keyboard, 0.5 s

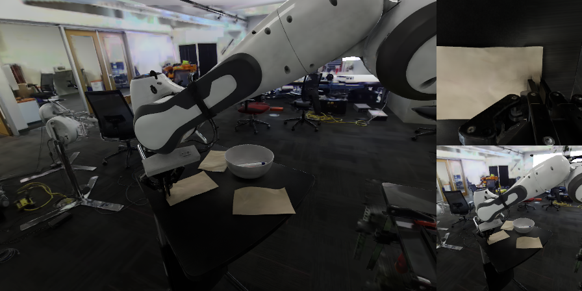R -180 383 508, -5 100 8, -86 0 -52, 9. Camera 401, -2 42 91, 100 5 0

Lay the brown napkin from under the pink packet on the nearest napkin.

> r25 x9
